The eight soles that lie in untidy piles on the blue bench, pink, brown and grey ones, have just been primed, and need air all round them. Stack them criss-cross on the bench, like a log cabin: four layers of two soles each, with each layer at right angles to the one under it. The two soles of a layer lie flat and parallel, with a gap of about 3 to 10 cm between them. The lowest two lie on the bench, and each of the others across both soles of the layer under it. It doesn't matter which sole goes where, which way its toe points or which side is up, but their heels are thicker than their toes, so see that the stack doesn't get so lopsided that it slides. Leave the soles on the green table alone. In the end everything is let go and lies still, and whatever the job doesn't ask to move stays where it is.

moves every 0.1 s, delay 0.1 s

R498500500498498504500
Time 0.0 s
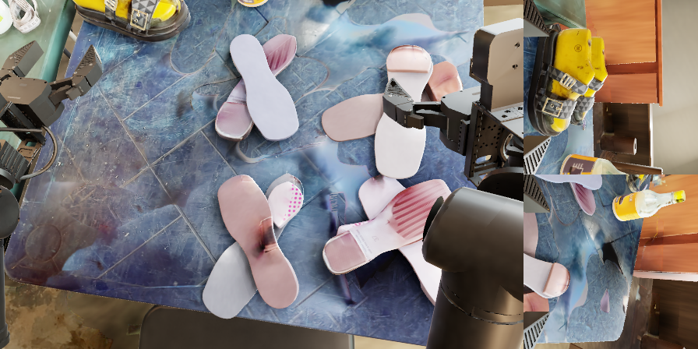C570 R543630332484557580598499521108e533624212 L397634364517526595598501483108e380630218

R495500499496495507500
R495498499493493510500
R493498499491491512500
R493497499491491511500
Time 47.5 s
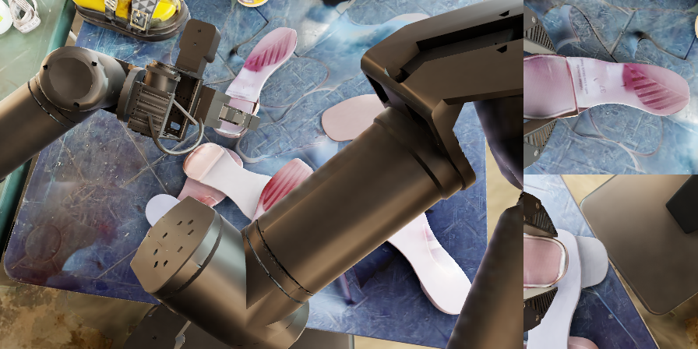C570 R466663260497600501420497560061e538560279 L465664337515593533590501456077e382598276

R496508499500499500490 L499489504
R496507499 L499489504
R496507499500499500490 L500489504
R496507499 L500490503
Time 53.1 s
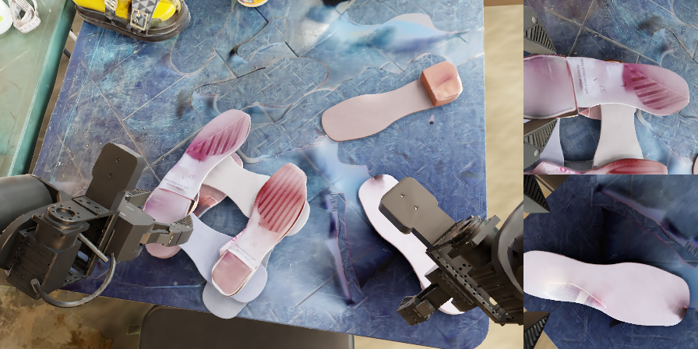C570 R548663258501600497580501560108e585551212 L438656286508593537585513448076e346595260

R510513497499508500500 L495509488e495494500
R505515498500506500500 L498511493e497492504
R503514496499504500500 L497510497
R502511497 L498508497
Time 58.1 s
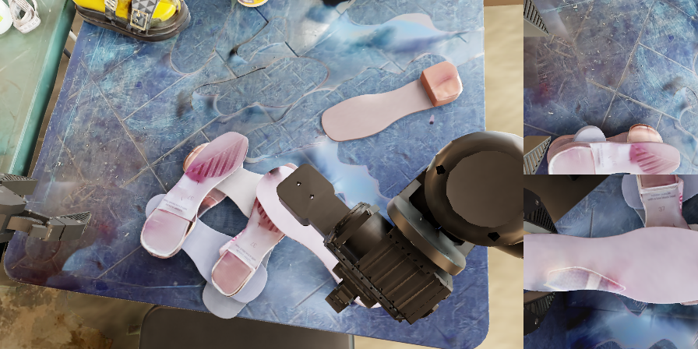C570 R513648260500600498573502568067e579565234 L400642290513595529587503451108e320562234

R463501502500494501490e483525529 L474493512499497499500
R462502502500494501490 L474494511499498499500
R464501501500494501490 L473494512499498499500
R464501502500495501490 L484496507
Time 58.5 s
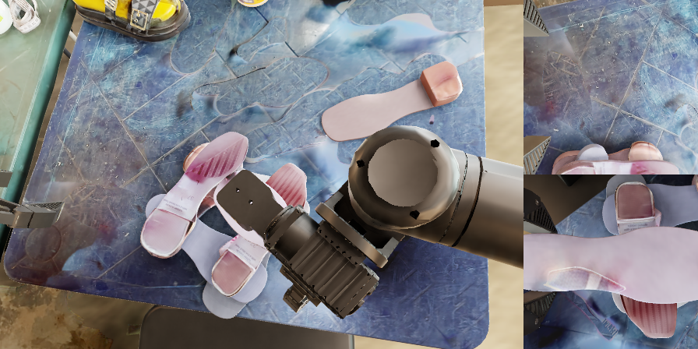C570 R499648260499600498567502574067e571573246 L390640294514595527588500453108e318559228

R463501502500495501490 L494498504
R464501502500494501490e475498536
R465503502500494501490e474493536
R469504506501494500490
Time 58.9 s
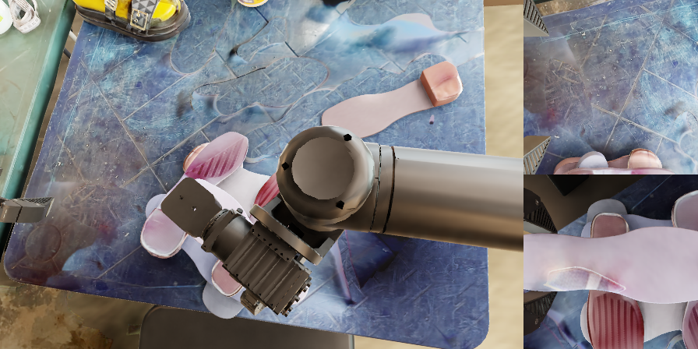C570 R484649260498600498562503579067e562577258 L388640294514595527589500454108e318558227

R470505504500495500490
R479504502500497500490
R487508501e487490515
R491513501500499500490e490488513
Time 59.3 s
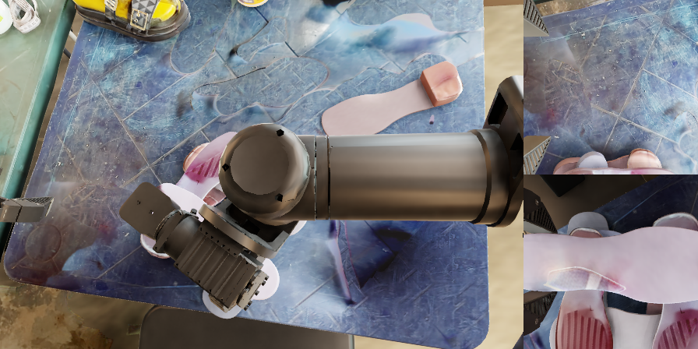C570 R475651260497600497558504581067e553577266 L388640295514595528589500454108e318558227

R494512503
R495510501500498499490
R495509501
R495508500
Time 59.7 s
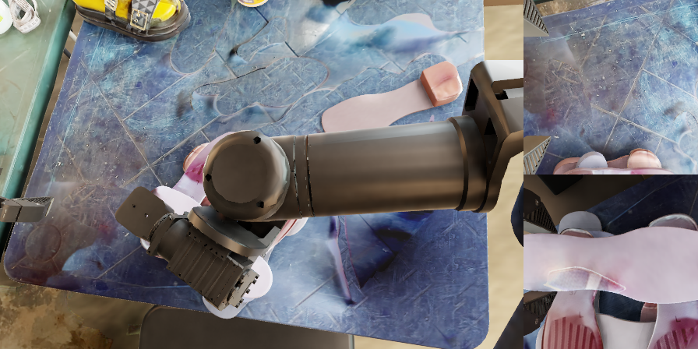C570 R472655262498600498556503583067e550575269 L388640295514595528589500454108e318558227

R496508499e495495505
R496508499e496493506
R497506502501499500490
R497504501
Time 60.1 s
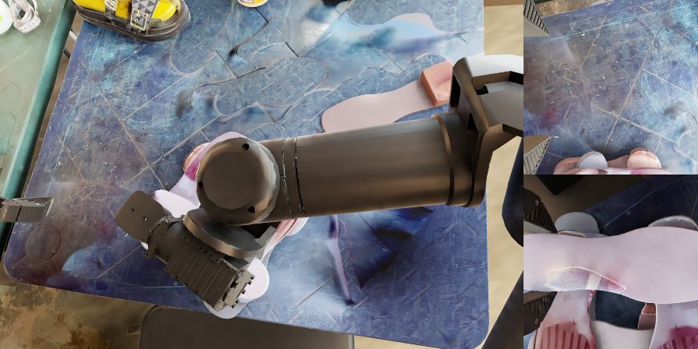C570 R471658261497600498556503583067e548574271 L388640295514595528589500454108e318558227

R499503500
R499502500
hold
hold
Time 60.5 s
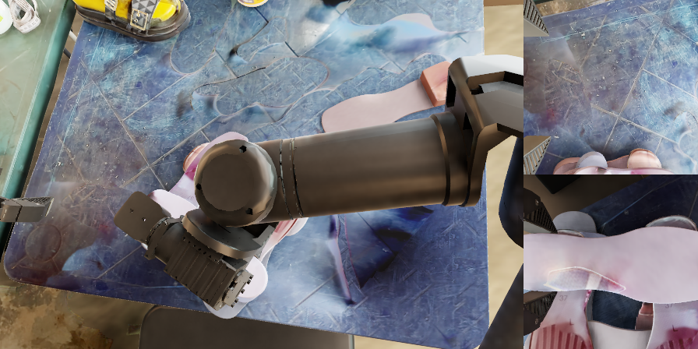C570 R470658262497600499555503583067e548575271 L388640295514595528589500454108e318558227

hold
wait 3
R500500500500500500540
R500500500500500500540
R500500500500500500538
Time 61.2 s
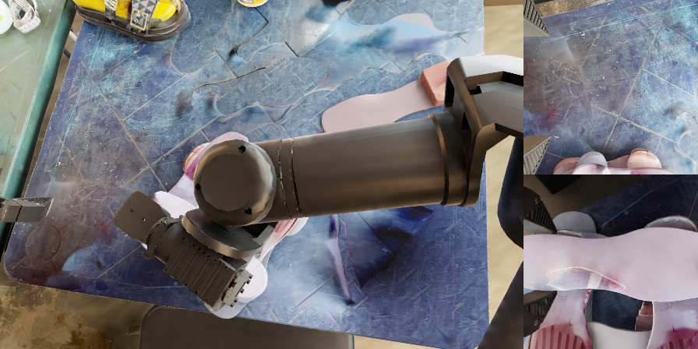C570 R470658262497600498555503583086e547575271 L388640295514595528589500454108e318558227

R500500500500500500522
R500500500500500500508
hold
hold
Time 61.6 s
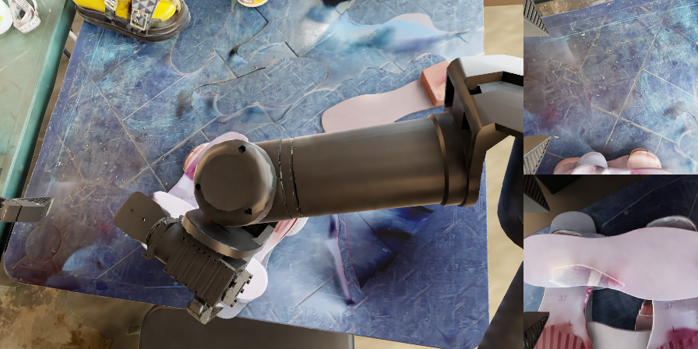C570 R470658262497600498555503583108e548574271 L388640295514595528589500454108e318558227

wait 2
R505490504500502500500
R510480508500503500500
R518480519502509501500
R524487524503515502500
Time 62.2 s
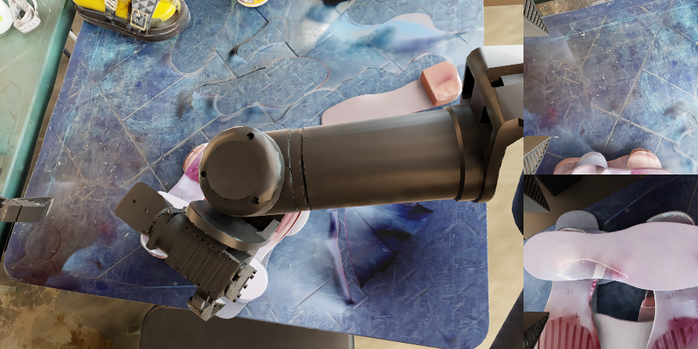C570 R474653265497600499560503580108e552571269 L388640295514595528589500454108e318558227

R519493517502512501500
R519496517502512501500e519489486
R523497522502515501500
R522498519502512500500
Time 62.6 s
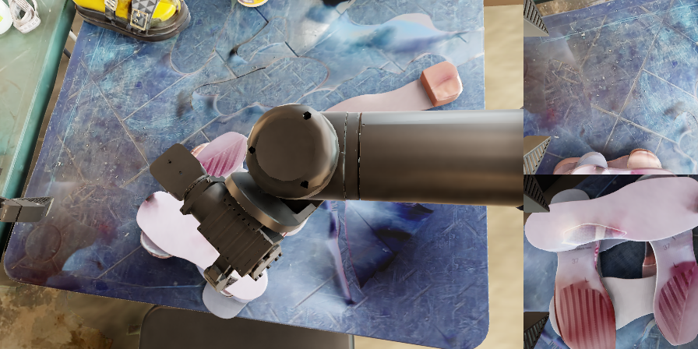C570 R482651273495600502575503566108e561567263 L388640295514595528589500454108e318558227

R521499518502512500500
R524499522502515501500
R520499519502513501500
R521499519502513500500
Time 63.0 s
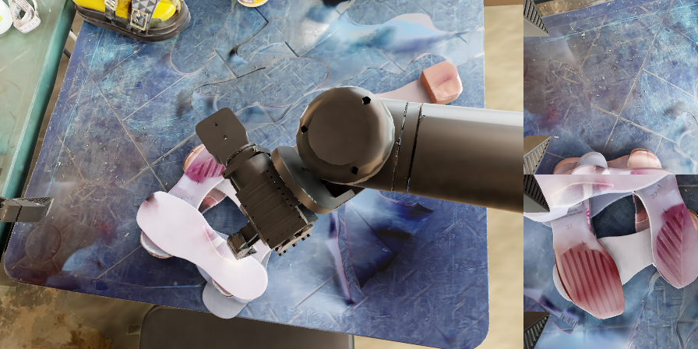C570 R491651281495600506586502552108e567565256 L388640295514595528589500454108e318558227

R524500521502515500500
R521500518502512500500
R520500518502512500500
R524500522502515501500
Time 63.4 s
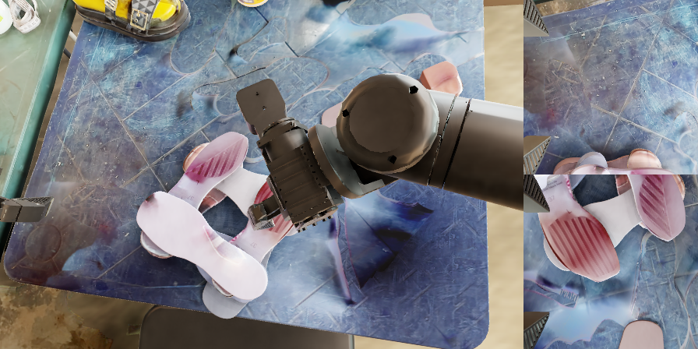C570 R498651288496599509593501536108e571564251 L388640295514595528589500454108e318558227

R521500518501512500500
R521500517502512500500
R524499521502515500500
R522499517502513499500
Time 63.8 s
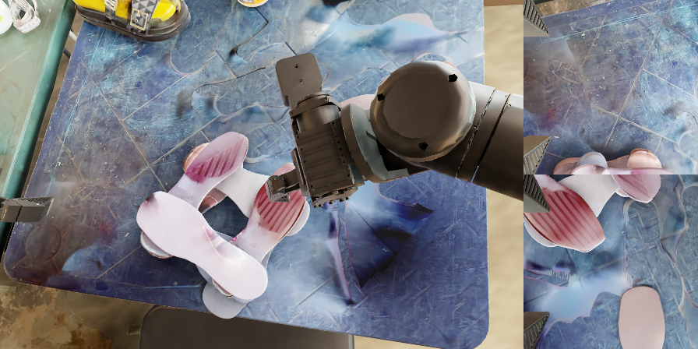C570 R507651297497599512599501517108e574563247 L388640295514595528589500454108e318558227

R521499518502512500500
R524500521502515500500
R521500518501513499500
R520500516501512499500
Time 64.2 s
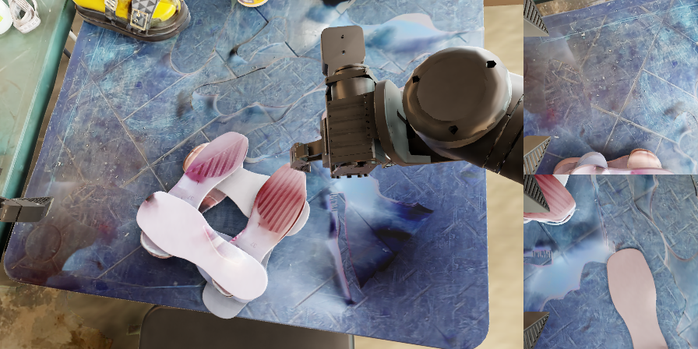C570 R515651305500599515600500499108e575562245 L388640295514595528589500454108e318558227

R524500521502515500500e502505495
R521500517502512500500e501505496
R521501516501512499500
R525500520501515499500
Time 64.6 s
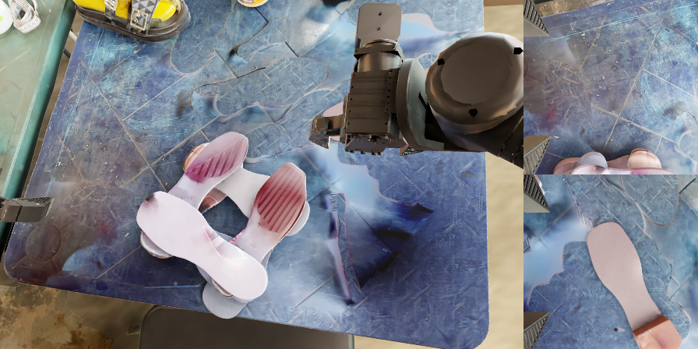C570 R524651312504598517598499481108e576563244 L388640295514595528589500454108e318558227

R520499517502512499500
R519500517502512499500
R524500520502515499500
R520500517501512499500
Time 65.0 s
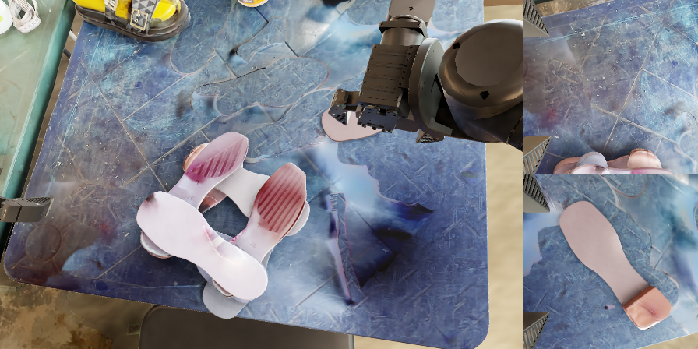C570 R533651321509598519592499461108e575564245 L388640295514595528589500454108e318558227

R519500517501512499500
R523500521501515499500
R520500516501512499500
R519499517501512498500
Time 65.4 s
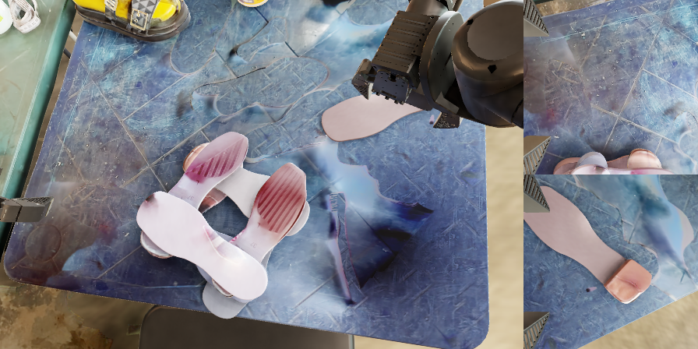C570 R541651328514597519584499446108e573565248 L388640295514595528589500454108e318558227

R523499521501515498500
R519499517501511499500
R519501517501511499500
R523502521501515498500
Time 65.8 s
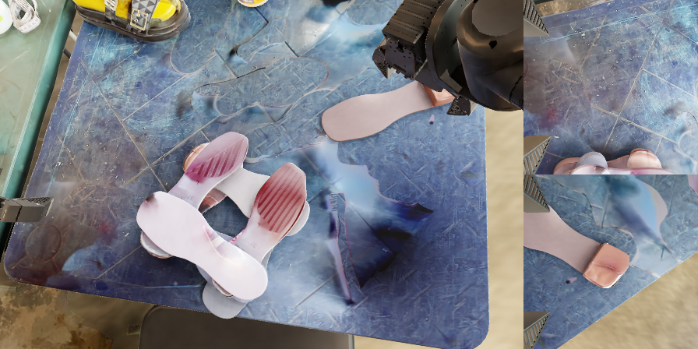C570 R549652336519597517573497432108e571566252 L388640295514595528589500454108e318558227

R519501517501512498500
R517507516501512499500
R521512520501515499500
R517511514501512499500
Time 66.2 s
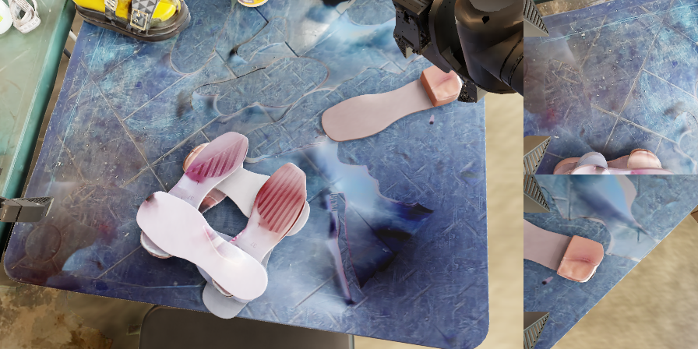C570 R558654344525596514558497419108e566568257 L388640295514595528589500454108e318558227

R512518510500512498500
R511525509500514498500
R507524506500511499500
R504521502500507499500
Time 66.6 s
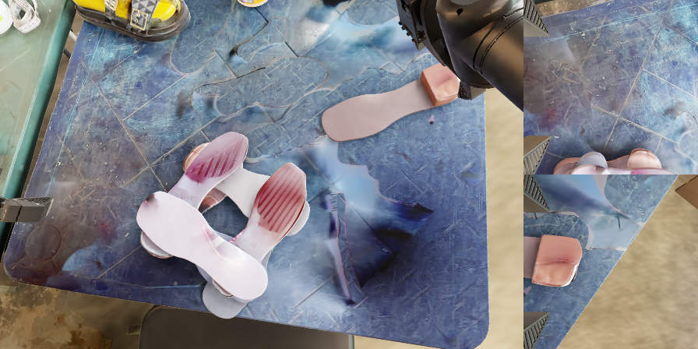C570 R562662348529595511543497410108e559572263 L388640295514595528589500454108e318558227

R502518500500505499500
R500517499499503500500
R501513499499503500500
R501510499
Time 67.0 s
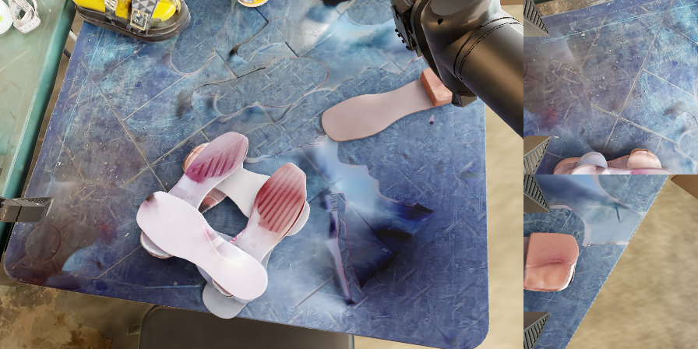C570 R563668348530595509538496408108e555575265 L388640295514595528589500454108e318558227

R499509499500502500500
R500508499
R500508499500502500500
R500508499
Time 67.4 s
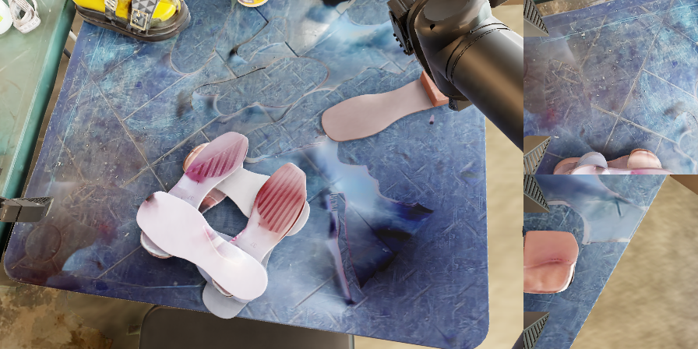C570 R563671348531595508536497407108e553577266 L388640295514595528589500454108e318558227

R499507499
R500504499
hold
hold
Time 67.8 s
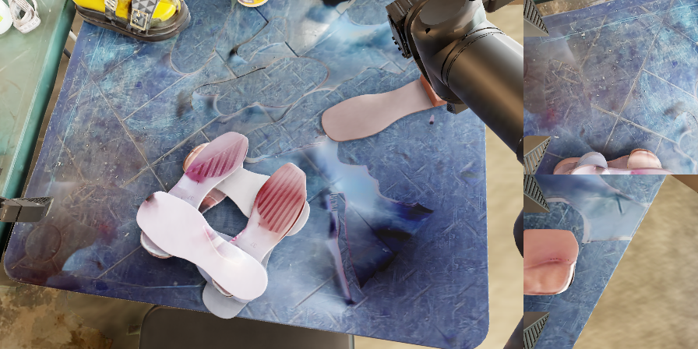C570 R563673348531595508535497406108e552578266 L388640295514595528589500454108e318558227

hold
hold
R499500500500500500460
R499500500500500500460
R500500500500500500460
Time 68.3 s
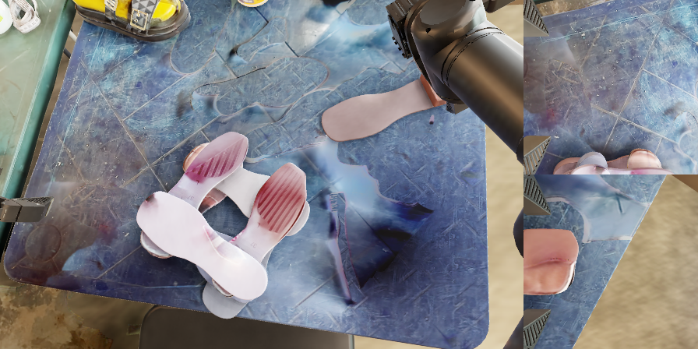C570 R563673348531595508535497406088e552578266 L388640295514595528589500454108e318558227

R500500500500501500460
R500500500500500500460
R500500500500500500460
R500500500500500500460
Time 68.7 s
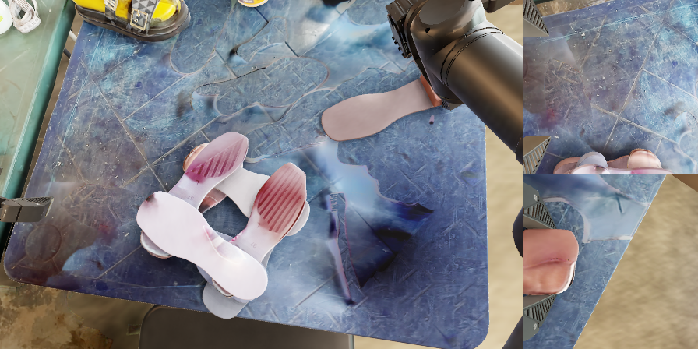C570 R563673348531595508535497406074e553578266 L388640295514595528589500454108e318558227

R500489500
R500478500
R497462501
R494453500
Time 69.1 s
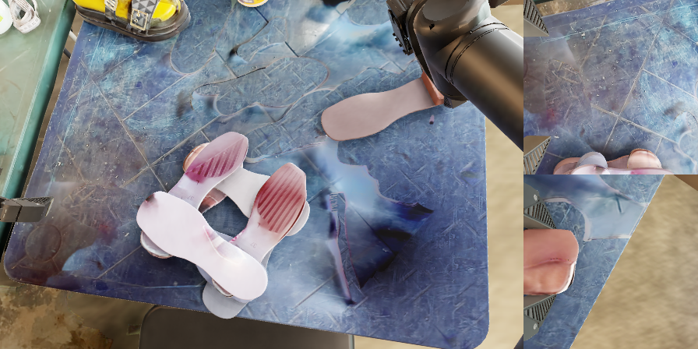C570 R562666347531595507535495406074e555575265 L388640295514595528589500454108e318558227

R495469502
R499488503
hold
hold
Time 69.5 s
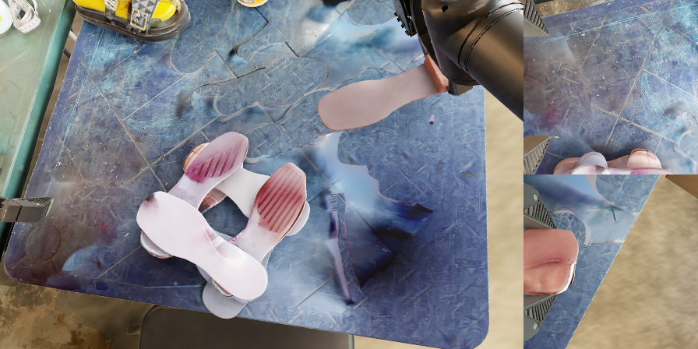C570 R561658347531595508535496406074e559572263 L388640295514595528589500454108e318558227

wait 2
R491496499500495500490
R482493497500490500490
R473491495501485500490
R468491493501482500490
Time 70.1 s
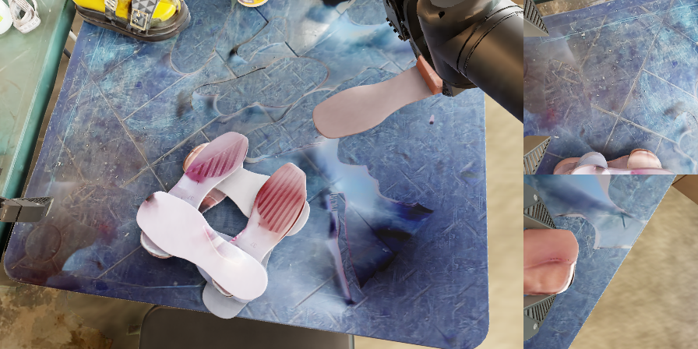C570 R555656346530595512546497411074e561571262 L388640295514595528589500454108e318558227

R479495495500488500490
R479495496500487500490
R472493494501483500490
R478495496501488501490
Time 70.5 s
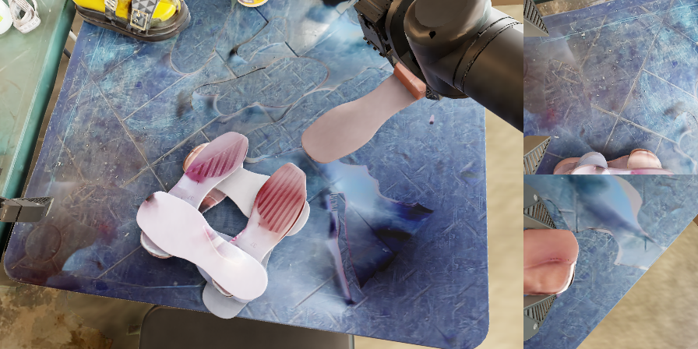C570 R544654343526595518565497424074e564569259 L388640295514595528589500454108e318558227

R478496496501488501490
R473495494501484500490
R478496496500488500490
R478496496500488500490
